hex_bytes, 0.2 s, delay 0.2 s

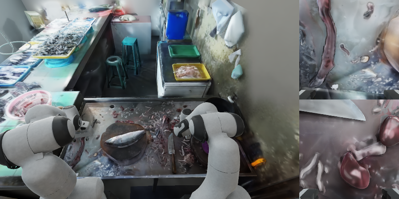R 318 1053 606, 14 99 2, -10 0 99, 70. L -497 936 459, 4 95 -32, 99 0 13, 77. Camera 1129, 1 73 68, 100 -1 0

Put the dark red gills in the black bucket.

8008008008008008000ED7E77DC8968067FC815009
